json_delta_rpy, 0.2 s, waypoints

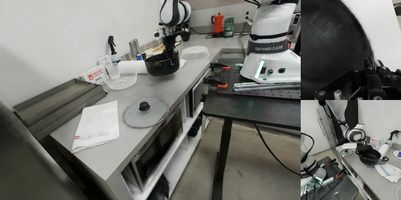R 442 -123 139, -4 2 -100, -82 57 5, 4. Camera 113 729 472, 46 -71 -54, -88 -43 -18

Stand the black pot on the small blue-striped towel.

{"arm": {"position": {"x": -12.2, "y": -67.6, "z": 11.3}, "rotation": {"roll": -0.7, "pitch": -2.1, "yaw": 2.9}, "grip": 0.00}}
